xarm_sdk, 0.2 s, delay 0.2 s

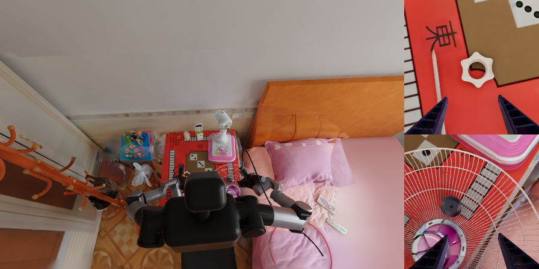R 293 -318 143, 49 31 -82, 53 -85 -1, 64. L 368 120 60, 53 -14 -83, -25 -97 0, 65. Camera -95 -12 1511, 51 -3 -86, -9 -100 -2
right.set_servo_cartesian([292.9, -318.4, 143.2, -179.6, -35.3, 31.7])
right.set_gripper_position(523)
left.set_servo_cartesian([367.7, 120.5, 59.6, 179.7, -33.6, -14.5])
left.set_gripper_position(534)

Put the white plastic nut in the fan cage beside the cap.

right.set_servo_cartesian([279.1, -345.2, 165.9, -179.8, -34.9, 31.9])
right.set_gripper_position(525)
left.set_servo_cartesian([393.1, 105.2, 39.9, 179.9, -33.4, -14.9])
left.set_gripper_position(547)
